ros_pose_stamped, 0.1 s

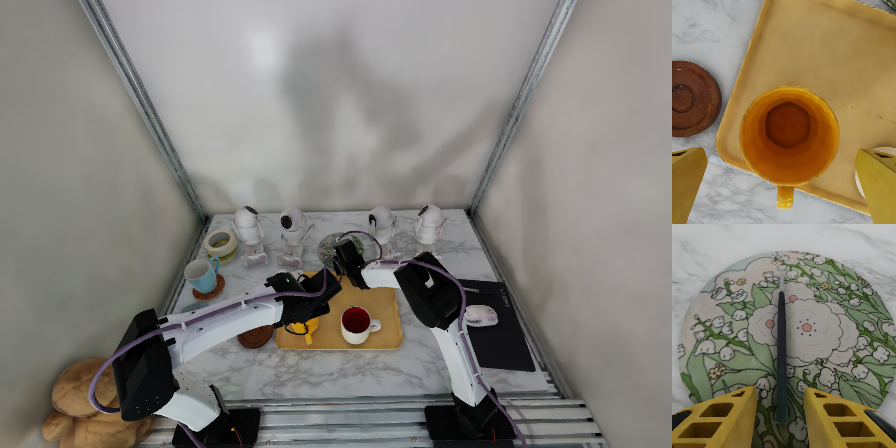R 490 -16 23, 74 17 -65, 23 -97 0, 29. L 244 111 136, 45 14 -88, 31 -95 0, 92. Camera -116 -2 841, 69 1 -72, -1 -100 -2
right_pose: {position: {x: 0.4900, y: -0.0161, z: 0.0231}, orientation: {x: -0.902, y: -0.106, z: -0.416, w: 0.047}}
right_gripper: {position: 0.0293}
left_pose: {position: {x: 0.2439, y: 0.1109, z: 0.1364}, orientation: {x: -0.958, y: -0.154, z: -0.239, w: 0.036}}
left_gripper: {position: 0.0918}

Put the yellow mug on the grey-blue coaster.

right_pose: {position: {x: 0.4823, y: -0.0192, z: 0.0384}, orientation: {x: -0.902, y: -0.106, z: -0.415, w: 0.047}}
right_gripper: {position: 0.0296}
left_pose: {position: {x: 0.2464, y: 0.1079, z: 0.1194}, orientation: {x: -0.958, y: -0.153, z: -0.239, w: 0.035}}
left_gripper: {position: 0.0930}
